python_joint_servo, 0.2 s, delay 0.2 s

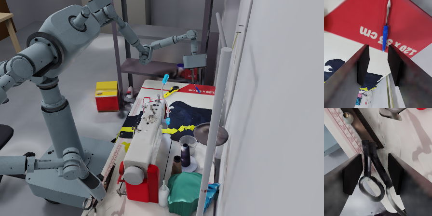R joints -18 7 41 -117 80 64 -33, 325 -494 43, 7 17 -98, 90 -44 -1, 42. L joints -163 -69 92 -87 -41 102 -126, 584 493 77, 17 -33 -93, 88 48 -1, 30. Camera 737 -1015 955, -20 78 -60, 97 25 0
right.servo_j([-0.323, 0.116, 0.713, -2.035, 1.397, 1.114, -0.573])
right.gripper.move(0.042)
left.servo_j([-2.837, -1.211, 1.610, -1.518, -0.711, 1.772, -2.201])
left.gripper.move(0.030)

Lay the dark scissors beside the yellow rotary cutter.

right.servo_j([-0.243, 0.419, 0.703, -2.191, 1.196, 1.431, -0.210])
right.gripper.move(0.000)
left.servo_j([-2.827, -1.187, 1.637, -1.524, -0.740, 1.748, -2.222])
